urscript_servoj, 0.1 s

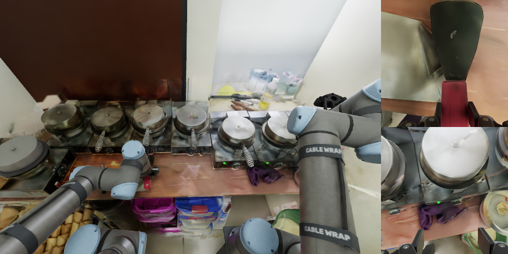R joints -111 -59 -108 -83 94 -10, 288 -538 402, 34 -6 -94, -18 -98 0, 68. L joints -97 -66 -144 -51 93 -15, 291 147 114, 16 2 -99, 14 -99 0, 34. Camera -120 -45 895, 70 -4 -71, -4 -100 2
servoj([-1.9288, -1.0369, -1.8875, -1.4451, 1.6339, -0.1753]) # right
rq_move(57) # right
servoj([-1.6948, -1.1552, -2.5136, -0.8874, 1.6152, -0.2658]) # left
rq_move(155) # left

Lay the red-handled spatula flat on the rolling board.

servoj([-1.3139, -1.0816, -2.6294, -0.8213, 1.5790, -0.0379]) # left
rq_move(255) # left
